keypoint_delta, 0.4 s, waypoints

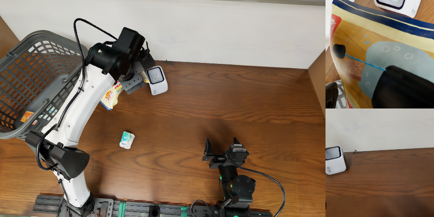R 215 662 227, -4 8 100, 100 8 4, 98. L -115 555 433, -3 86 52, 55 45 -71, 81. Camera 847, 1 88 48, 100 -1 0

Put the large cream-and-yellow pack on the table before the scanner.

R500500500 L615589508513494490552509497
